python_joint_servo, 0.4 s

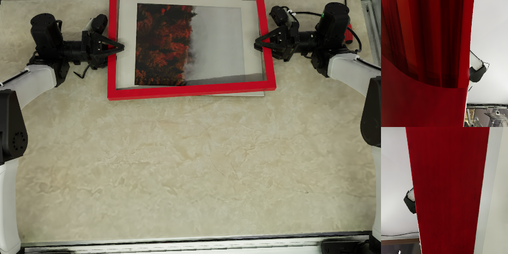R joints 4 157 110 28 -84 72, 547 -191 57, 2 100 -3, -1 -3 -100, 19. L joints -4 159 112 28 85 -71, 545 186 48, 0 -100 -3, 1 -3 100, 28. Camera 141 9 758, 25 -1 -97, -4 -100 0
right.servo_j([0.076, 2.748, 1.926, 0.497, -1.475, 1.250])
right.gripper.move(0.019)
left.servo_j([-0.078, 2.782, 1.954, 0.487, 1.482, -1.236])
left.gripper.move(0.028)

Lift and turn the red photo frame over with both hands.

right.servo_j([0.078, 2.746, 1.910, 0.518, -1.479, 1.255])
right.gripper.move(0.009)
left.servo_j([-0.042, 2.668, 1.811, 0.449, 1.414, -1.178])
